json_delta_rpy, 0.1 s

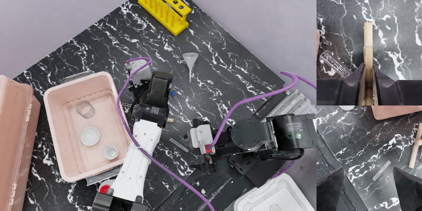R 141 -103 164, 48 71 -51, 83 -56 -1, 78. L 395 -133 57, 74 -16 -65, -21 -98 -1, 12. Camera 152 6 776, 23 -20 -95, -66 -76 1

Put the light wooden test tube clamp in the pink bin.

{"right": {"position": {"x": 9.9, "y": -4.9, "z": -7.4}, "rotation": {"roll": -1.2, "pitch": 1.5, "yaw": -1.6}}, "left": {"position": {"x": 6.5, "y": -1.6, "z": 11.9}, "rotation": {"roll": -0.7, "pitch": -0.7, "yaw": 0.0}, "grip": 0.00}}
